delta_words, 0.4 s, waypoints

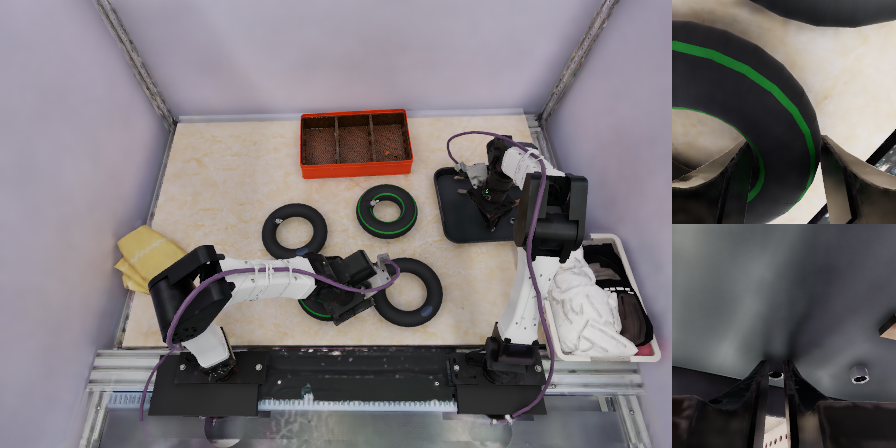R 374 962 522, 0 100 -3, 90 1 44, 11. L -24 953 296, 27 95 12, 42 0 -91, 48. Camera 979, -3 88 48, 100 4 0

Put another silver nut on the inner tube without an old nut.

R left 4 up 18 near 2 tipaway 1 close 11 L right 5 up 3 away 4 tipaway 1 ccw 1 tipright 1 open 18
